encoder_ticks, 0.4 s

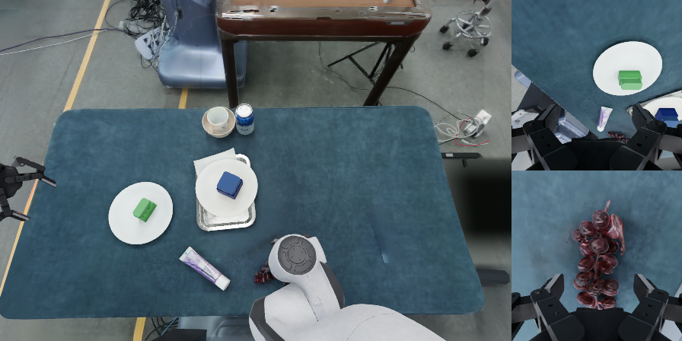R joints 44 0 -17 -168 0 167 51, 297 -99 50, 0 0 -100, -94 -35 0, 80. L joints 13 17 27 -106 -19 92 -64, 429 507 241, -21 -46 -86, 91 -42 0, 85. Camera 247 -27 884, 39 1 -92, 2 -100 0
2549,2045,1855,141,2051,3950,2634,80,2200,2236,2353,844,1828,3093,1324,85

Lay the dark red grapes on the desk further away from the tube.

2552,2097,1879,152,2133,3990,2579,80,2200,2236,2353,844,1828,3093,1324,85
